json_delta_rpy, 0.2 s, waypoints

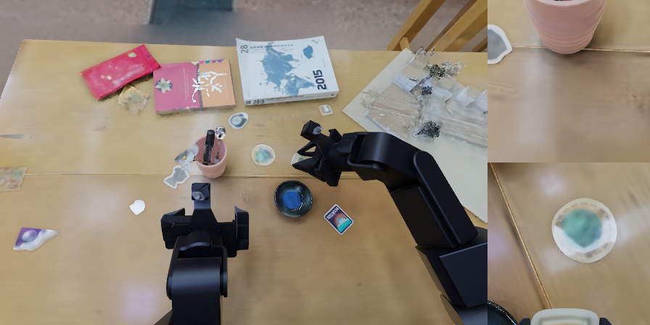R 500 -50 97, 26 58 -77, 90 -44 -2, 33. L 380 152 131, 64 0 -77, 0 -100 0, 99. Camera 303 104 617, 35 -4 -94, -4 -100 3

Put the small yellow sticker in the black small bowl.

{"right": {"position": {"x": -51.9, "y": 4.6, "z": -2.8}, "rotation": {"roll": -0.4, "pitch": -0.3, "yaw": 7.3}, "grip": 0.28}, "left": {"position": {"x": 0.0, "y": -0.2, "z": -0.1}, "rotation": {"roll": -0.1, "pitch": 0.0, "yaw": 0.0}, "grip": 1.00}}
